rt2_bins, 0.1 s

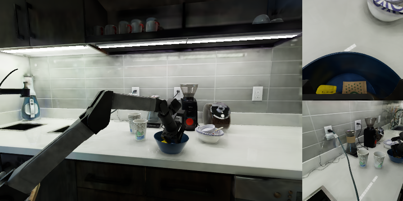R 592 37 18, 59 13 -80, 26 -97 4, 51. Camera 176 -414 315, 52 85 -11, 85 -53 -1

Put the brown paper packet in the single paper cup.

0 128 128 128 128 128 128 75
